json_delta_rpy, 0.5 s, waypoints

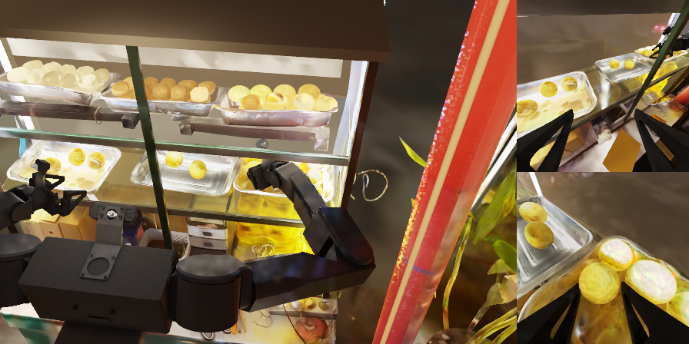R 576 -213 32, 62 55 -56, 66 -75 0, 58. L 355 259 123, 82 -46 -35, -49 -87 0, 89. Camera -482 -360 1036, 72 10 -69, 13 -99 0

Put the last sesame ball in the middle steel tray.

{"right": {"position": {"x": 2.8, "y": 7.9, "z": 1.0}, "rotation": {"roll": 0.6, "pitch": -0.4, "yaw": 0.6}, "grip": 0.52}, "left": {"position": {"x": 0.2, "y": 0.6, "z": 0.3}, "rotation": {"roll": 0.0, "pitch": -0.2, "yaw": -0.2}, "grip": 0.90}}
